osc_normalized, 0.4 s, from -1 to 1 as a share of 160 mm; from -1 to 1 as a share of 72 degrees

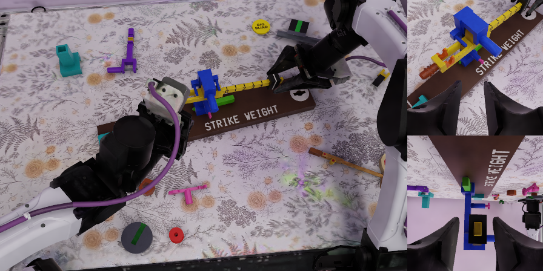R 401 -173 105, -8 57 -82, -98 -19 -4, 43. L 283 41 183, 79 -52 -32, -55 -84 0, 26. Camera -47 19 813, 42 -2 -91, -7 -100 -1

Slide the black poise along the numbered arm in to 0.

[0.015, -0.070, 0.014, -0.078, -0.011, 0.001, 0.00, 0.000, 0.000, 0.000, 0.000, 0.000, 0.000, 0.37]
